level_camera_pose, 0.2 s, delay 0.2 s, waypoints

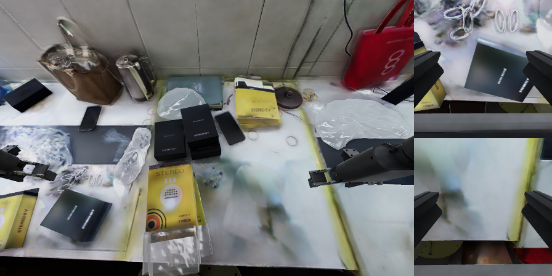R 317 449 104, 1 100 2, 100 -1 0, 78. L -520 469 130, 0 100 -4, 100 0 2, 78. Camera 635, -2 87 49, 100 3 0
R579612276501600502600499500078 L370617282500600496600500502078

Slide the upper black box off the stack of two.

R572615278498600505599501517078
